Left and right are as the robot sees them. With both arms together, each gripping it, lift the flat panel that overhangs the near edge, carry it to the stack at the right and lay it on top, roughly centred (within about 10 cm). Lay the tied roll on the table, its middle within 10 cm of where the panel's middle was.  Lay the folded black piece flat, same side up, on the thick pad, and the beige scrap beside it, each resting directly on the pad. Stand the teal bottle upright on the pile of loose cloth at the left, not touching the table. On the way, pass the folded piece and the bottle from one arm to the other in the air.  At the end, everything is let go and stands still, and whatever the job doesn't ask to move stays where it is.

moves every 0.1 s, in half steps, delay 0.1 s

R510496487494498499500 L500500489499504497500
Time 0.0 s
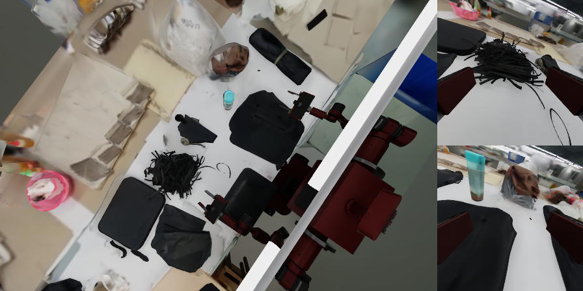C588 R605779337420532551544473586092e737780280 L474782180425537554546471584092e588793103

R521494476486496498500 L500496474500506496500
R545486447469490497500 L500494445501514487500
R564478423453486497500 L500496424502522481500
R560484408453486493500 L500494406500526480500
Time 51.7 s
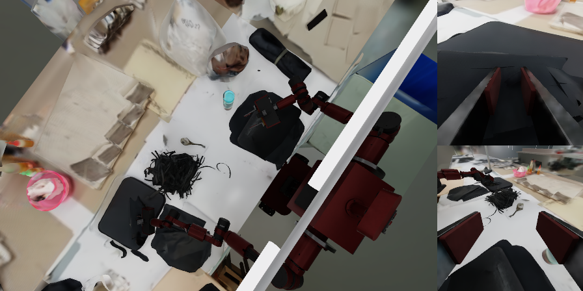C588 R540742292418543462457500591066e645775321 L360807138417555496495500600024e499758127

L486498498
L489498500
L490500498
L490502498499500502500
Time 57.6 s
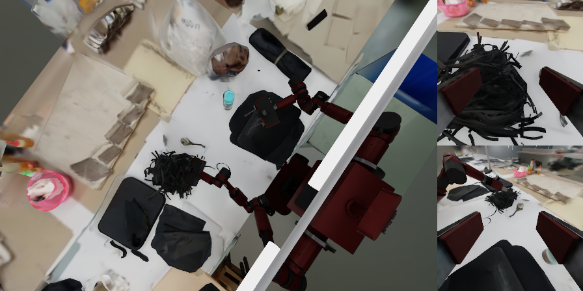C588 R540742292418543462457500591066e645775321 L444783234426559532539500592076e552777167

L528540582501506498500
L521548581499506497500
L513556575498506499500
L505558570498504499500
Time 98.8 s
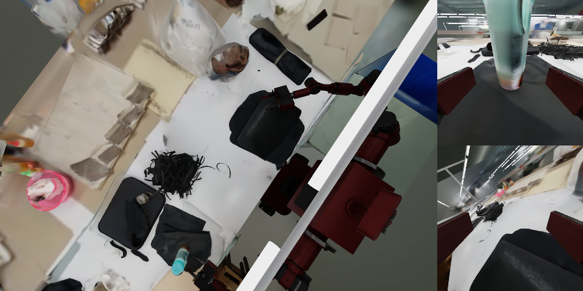C588 R570765328404520481495554584092e719759348 L455798067419518556557499582092e581779066

R571502612469538482500 L510474491e509500500
R568504610470538485500 L503488497
R564508609469538486500
R559514609470538489500
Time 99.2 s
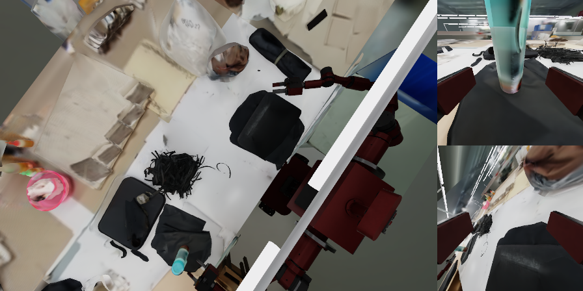C588 R584765351405530503524573564092e733749348 L457792066419517556557499582092e583778065

R558518608472538490500e532484486
R552520606470540494500e522496484
R548526606469540495500
R541530605472538499500
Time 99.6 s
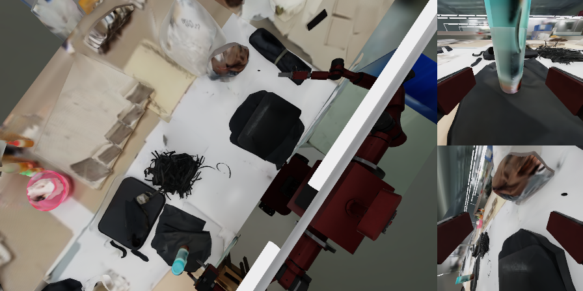C588 R597769377411539524546583532092e739745345 L457792066419517556557499582092e583778065

R540532604473540501500
R536536603474542504500
R530538602476542505500
R528542602476540505500
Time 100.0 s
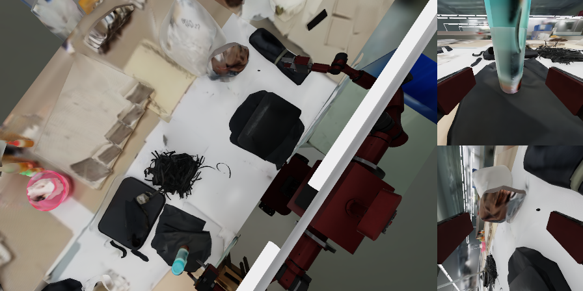C588 R604776397419543540548587504092e738749343 L457792066419517556557499582092e583778065

R527542603475540507500e453558482
R525542598475540507500e446556483
R523546588477538507500
R515548565487524505500
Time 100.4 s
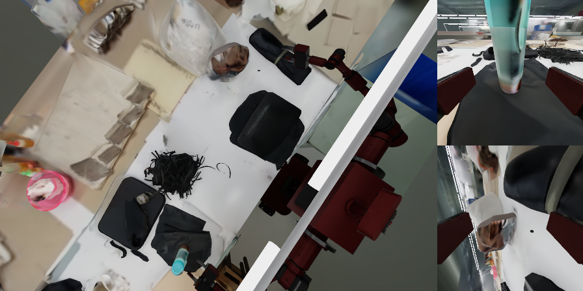C588 R610785418431549554541587474092e729759340 L457792066419517556557499582092e583778065

R508556541493510501500
R504550521
R502538510
R501524503
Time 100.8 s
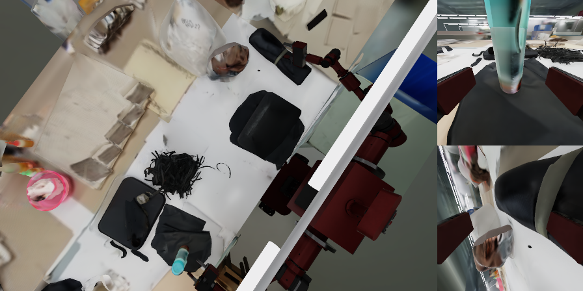C588 R612796427435551557538586466092e724763339 L457792066419517556557499582092e583778065

R500514500e495510491
R500506500
R500504500
hold
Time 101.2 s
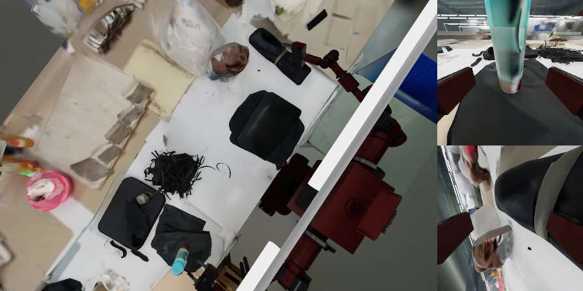C588 R611796427435549557537587467091e723764338 L457792066419517556557499582092e583778065

hold
R504504495
R508504492
R522504479
R536504468
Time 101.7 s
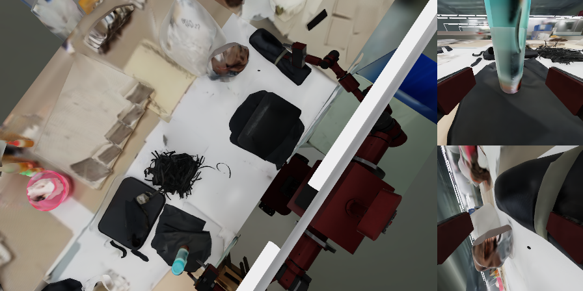C588 R612796426435549557537587467091e725764337 L457792066419517556557499582092e583778065

R542506464
R541506466
R536506468
R532506472
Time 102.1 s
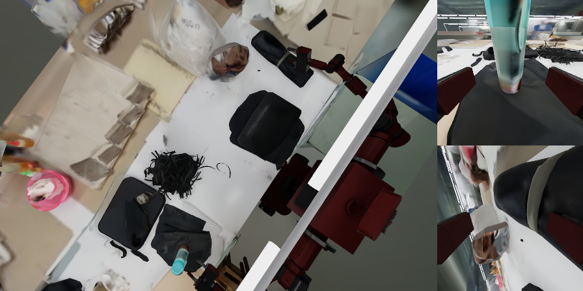C588 R621797418435549557537587467091e735761333 L457792066419517556557499582092e583778065

R523506482
R514504489e511502485
R507502494e503506488
R502504496
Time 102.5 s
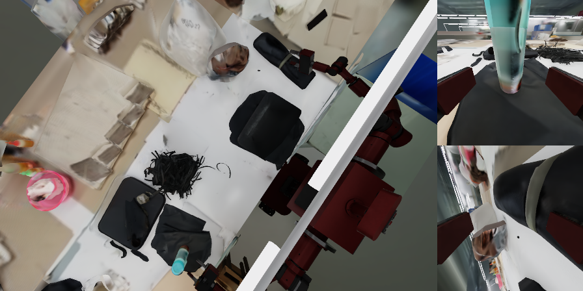C588 R624797416435550557537587467091e739760331 L457792066419517556557499582092e583778065

hold
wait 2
R506504496
R510504491
R532504471
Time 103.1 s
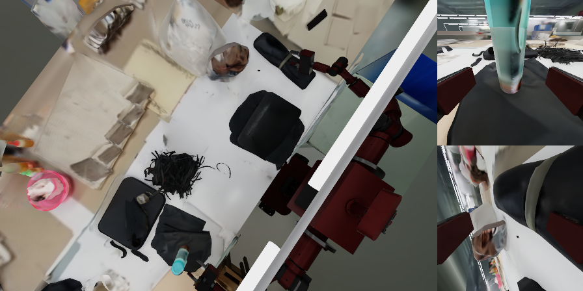C588 R625797415435549557537587467091e742759328 L457792066419517556557499582092e583778065

R555504450
R565506441
R568508440
R568508440e562468442
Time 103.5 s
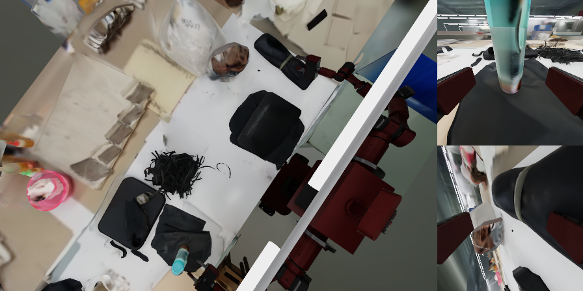C588 R635797405434549557537587467091e751754322 L457792066419517556557499582092e583778065

R568506440e558468438
R568508438
R568508440
R568508440
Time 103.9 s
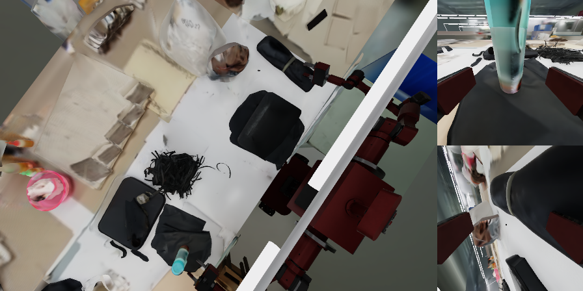C588 R649797393434549558537587468091e764746311 L457792066419517556557499582092e583778065

R568506440
R568506440
R566506439
R558504447
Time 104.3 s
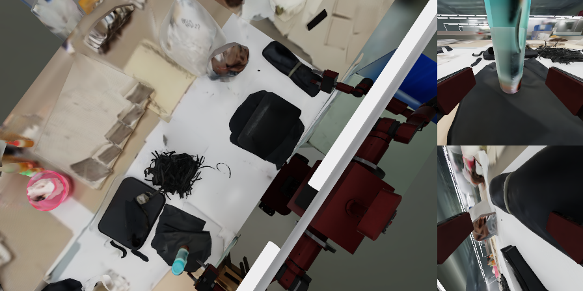C588 R662797381434549557537587468091e773734301 L457792066419517556557499582092e583778065

R553504453
R538504468
R524504480
R510504491
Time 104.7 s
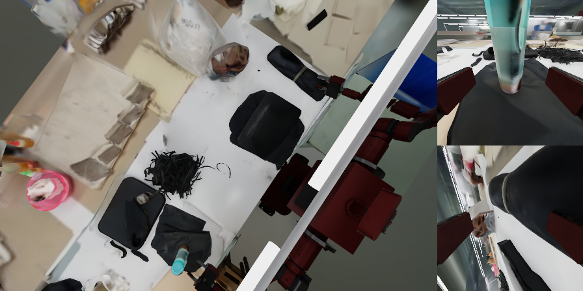C588 R671797373435549557537587468091e778723295 L457792066419517556557499582092e583778065

R503504497
hold
hold
R504502495
R508502492
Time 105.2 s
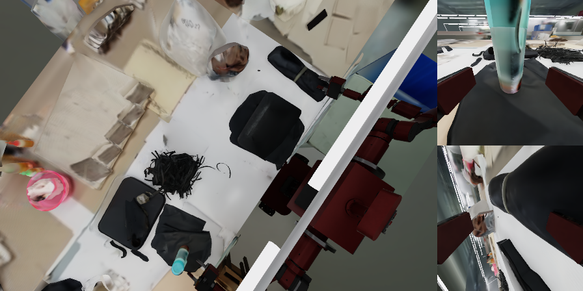C588 R671797372435549557537587468091e779721294 L457792066419517556557499582092e583778065

R530502476
R549504458
R560506448
R563504447
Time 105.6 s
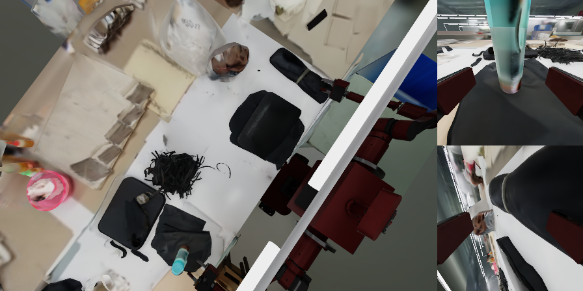C588 R678797366434549557537587468091e781714292 L457792066419517556557499582092e583778065

R555504454
R545504463
R531504474
R520504485
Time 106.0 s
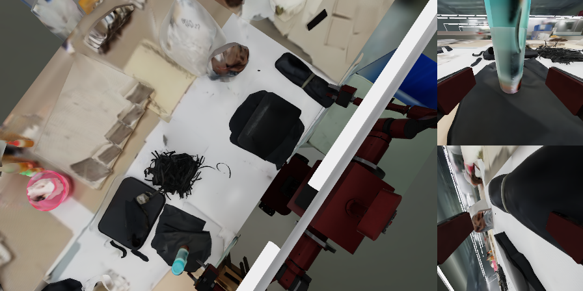C588 R688797358434549557537587467090e783703290 L457792066419517556557499582092e583778065

R509502493
R504504495
R503502499
hold
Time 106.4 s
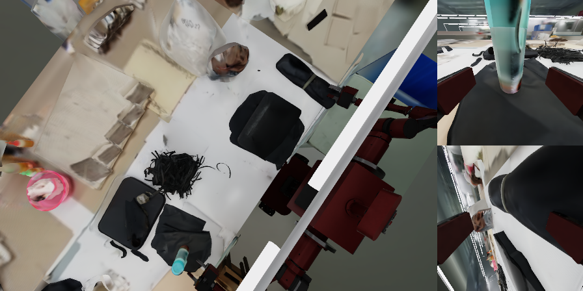C588 R689797357434549557537587467090e783701289 L457792066419517556557499582092e583778065

R503504499
R503504499
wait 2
R507492494
R510484491
R529474478
R546468464
R574480445
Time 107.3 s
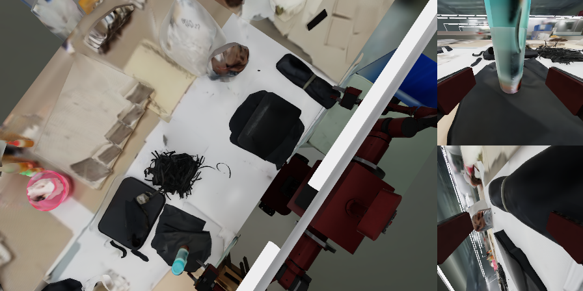C588 R696793352435550557537586466091e783692288 L457792066419517556557499582092e583778065

R593490431501498498500
R593504431501496498500
R584510438
R550538461
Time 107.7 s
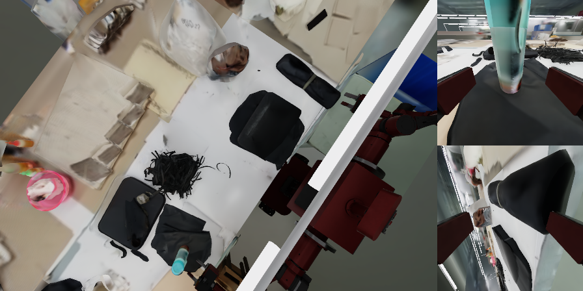C588 R712792340434550556538587467091e783682286 L457792066419517556557499582092e583778065

R521564481
R507564494
R503560497
R501542498
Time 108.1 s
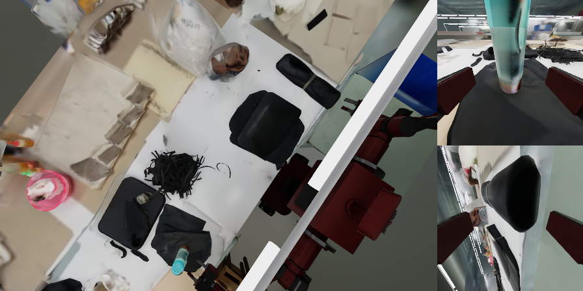C588 R717806336434550556538586467091e784691282 L457792066419517556557499582092e583778065

R501524498
R501510498
hold
hold
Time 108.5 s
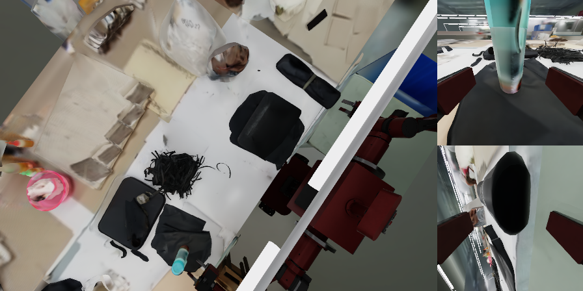C588 R718809336434550556538586467091e784696282 L457792066419517556557499582092e583778065

hold
R497502507
R493502512500498500500
R483506525
R473508536500496500500
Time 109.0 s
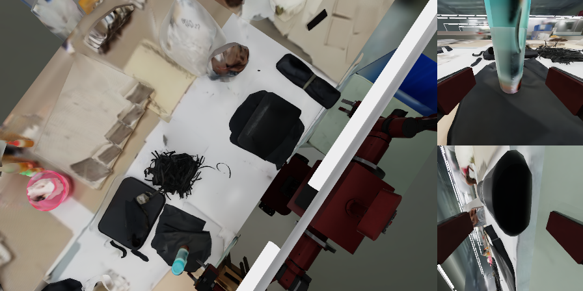C588 R717809337434550556539586468091e784697283 L457792066419517556557499582092e583778065

R471510537
R471512536
R472514529
R475516522
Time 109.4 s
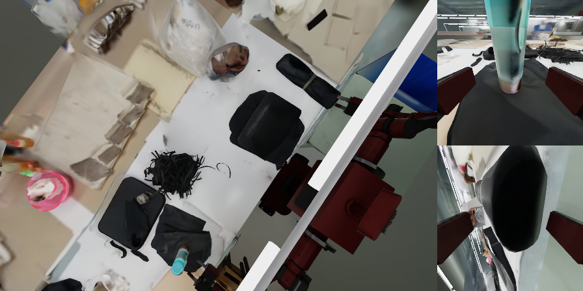C588 R711812344433551554539586468091e784701288 L457792066419517556557499582092e583778065

R476516520
R476516520
R477514518
R478514516
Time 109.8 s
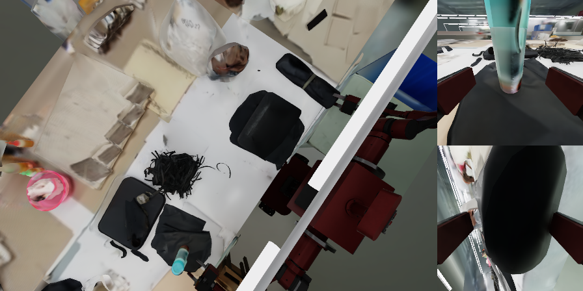C588 R706815348433551554539586468091e783706290 L457792066419517556557499582092e583778065

R481512514
R485510513
R490506509
R493504506
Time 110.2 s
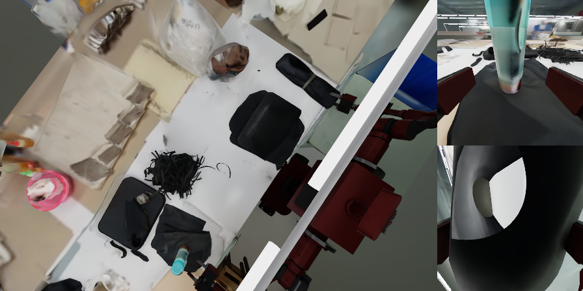C588 R702818351433550555539586469091e783710291 L457792066419517556557499582092e583778065

R497502503500498500460
R499502502500498500460
R500500500500500500460
R498500499500500500460
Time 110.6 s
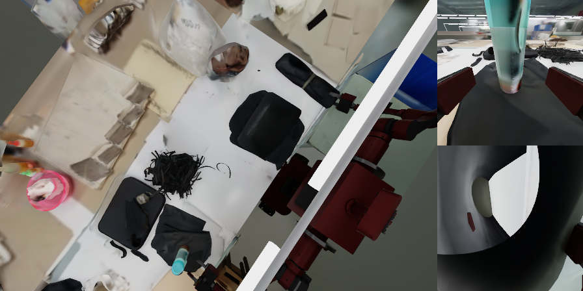C588 R702818352433550554539586469087e782711292 L457792066419517556557499582092e583778065

R500500500500500500460
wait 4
R500490500
R500478500503500503490
R500456500506500507490
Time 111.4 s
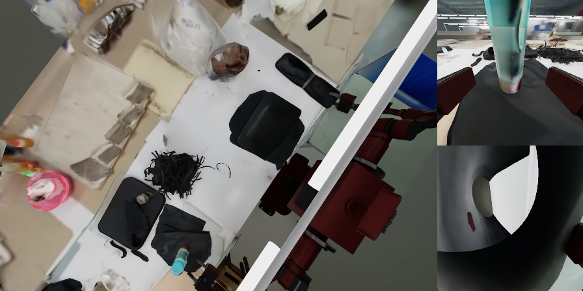C588 R702817352432550554539587469087e783710292 L457792066419517556557499582092e583778065

R500440500507500509460
R500432500508500512460
R500428500510500513460
R500430500513500516460
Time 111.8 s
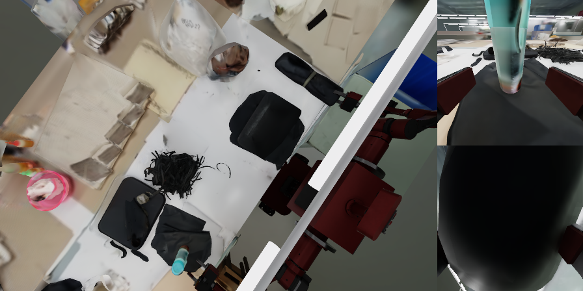C588 R701802352428540557531592475074e783703289 L457792066419517556557499582092e583778065

R501434498514500517460
R498440499515498520460
R498444499515498522460
R496446498518498523460
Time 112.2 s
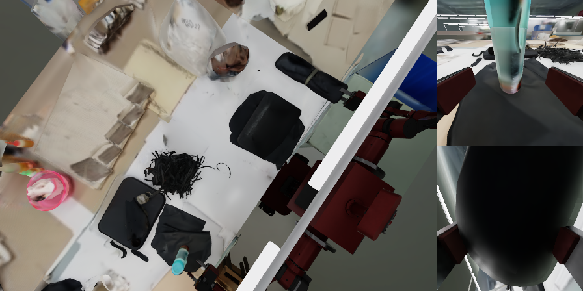C588 R702791352424526559520597484066e784701286 L457792066419517556557499582092e583778065

R496446500520498524460
R488450497519494526460
R481452494518492523490
R449470482511480516490
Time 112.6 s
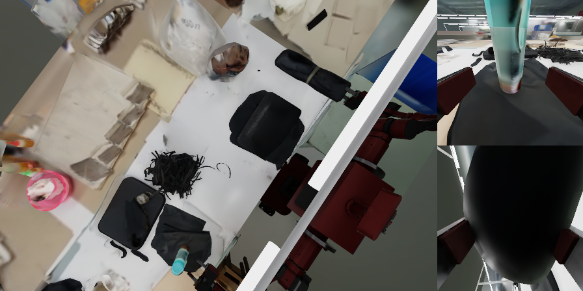C588 R700781351419504559503600497066e784706284 L457792066419517556557499582092e583778065

R420486469504468506490
R407492464501464503490
R406494461501464503490
R404496460502462501490
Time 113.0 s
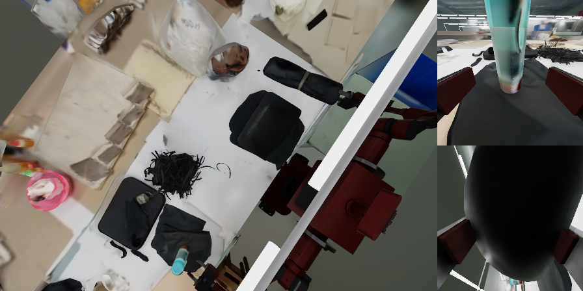C588 R684778344408499540498600499066e782710293 L457792066419517556557499582092e583778065

R402496459502460501490
R403496451502462501490
R408496447502466501490
R414496441501470503490
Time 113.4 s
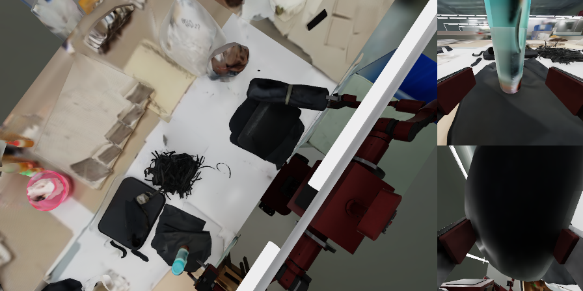C588 R664778335401499513499600499066e778714307 L457792066419517556557499582092e583778065

R417496440501472503490
R419496430502474501490
R422496423502476501490
R428496414499478502490
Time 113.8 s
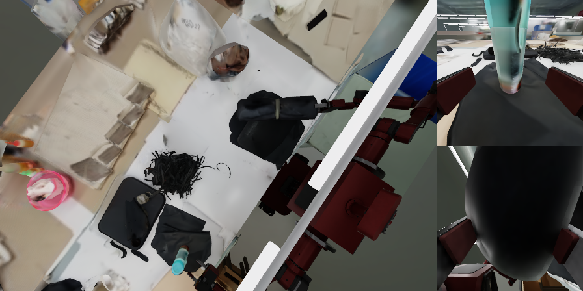C588 R645779318400499491499600498066e773723316 L457792066419517556557499582092e583778065

R431496409501480503490
R434498406501482503490
R436496407501484503490
R439498404501486503490
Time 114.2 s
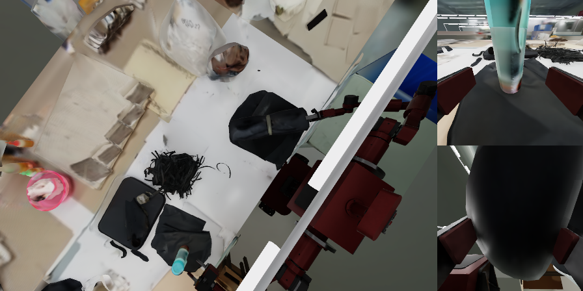C588 R633779301402499479499600498066e769733317 L457792066419517556557499582092e583778065

R442500398499486502490
R444500397499488502490
R447500396502488501490
R452502396502490501490e453568497
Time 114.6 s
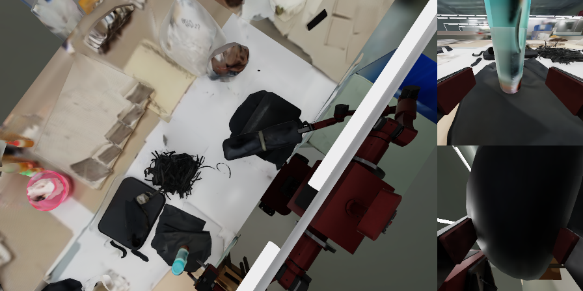C588 R622780280405499470499600499066e762747316 L457792066419517556557499582092e583778065

R457502398501492503490
R460506396499492502490
R463508390499492502490
R466508387499494502490
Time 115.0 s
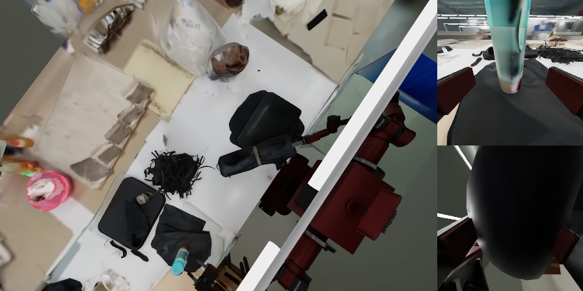C588 R613783258407499464500600499066e752761313 L457792066419517556557499582092e583778065

R469510386499494502490
R473510388
R474512388
R476512385500498500490
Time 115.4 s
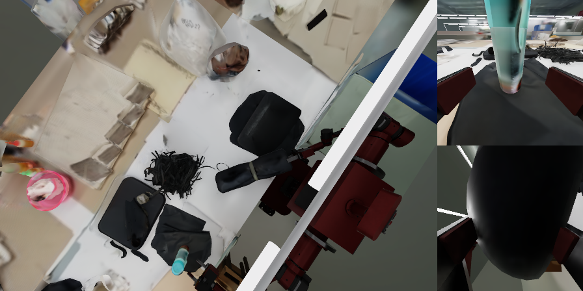C588 R606786231408499461499600499066e742775299 L457792066419517556557499582092e583778065

R477512383e460542422
R476512385498496499490
R477512383494496499490
R477514387499496502490
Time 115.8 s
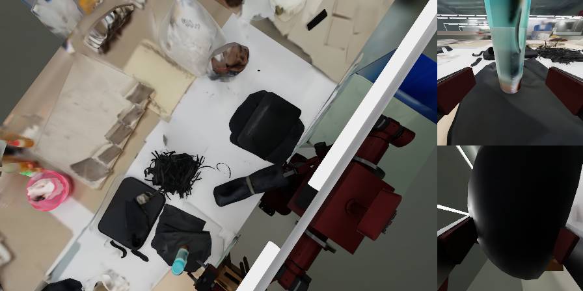C588 R602790210409500459500600499066e736783284 L457792066419517556557499582092e583778065

R476516394
R482528416
R486538437498498499490
R490558463
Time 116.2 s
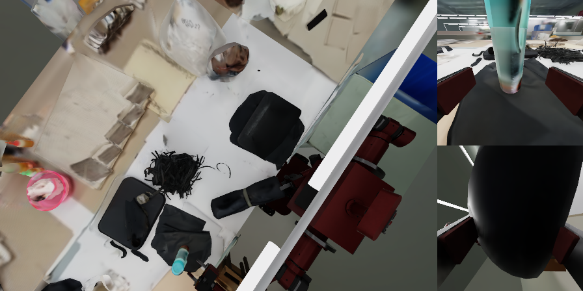C588 R598795190409499457499600499066e730785266 L457792066419517556557499582092e583778065

R493570482501500498490e491498461
R497568492e493496466
R498560495501500498460
R497546497501500498460
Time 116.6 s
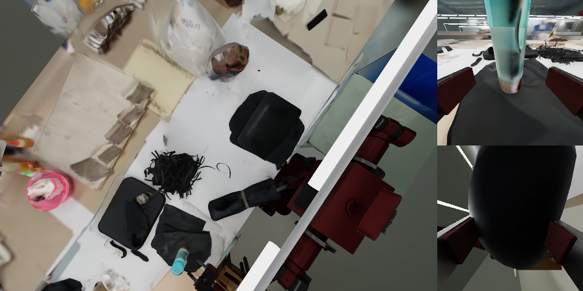C588 R597809186410500457500600500063e728785259 L457792066419517556557499582092e583778065

R498532499500500500460
R500518500
R500512500
R500506500
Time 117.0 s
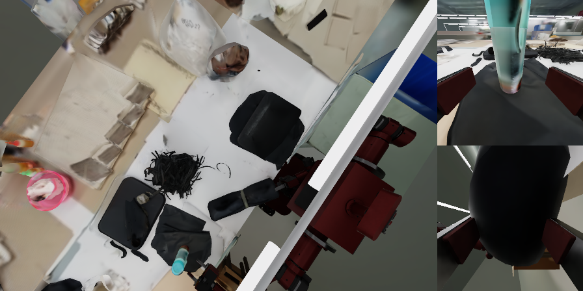C588 R598815186410500457500600500062e726785257 L457792066419517556557499582092e583778065

hold
hold
hold
R500500500500500500526
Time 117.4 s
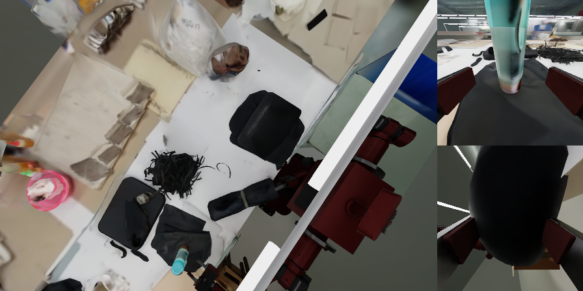C588 R598815186410500457500600500062e726786257 L457792066419517556557499582092e583778065

R500500500500500500526
R500500500500500500517
hold
hold
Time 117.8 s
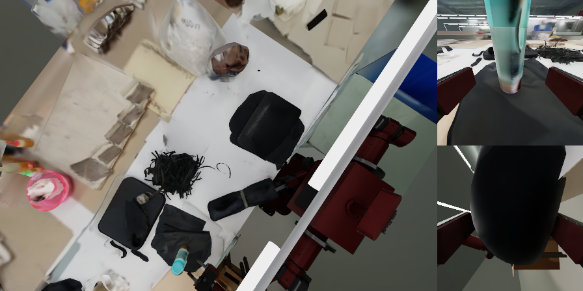C588 R597815186410500457500600500088e727785257 L457792066419517556557499582092e583778065

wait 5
R507500503
R514500508
R534500517
R549500523
R552496525
R549488523
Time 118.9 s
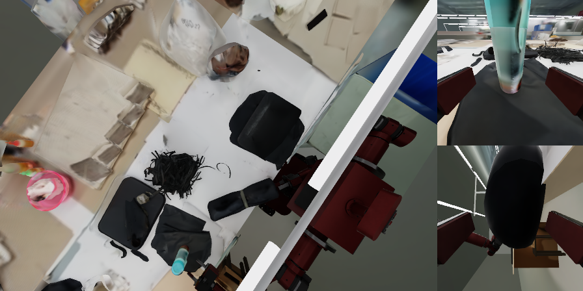C588 R605815190410500457500600500088e732783260 L457792066419517556557499582092e583778065

R531460514
R515434506
R507428503
R507436503
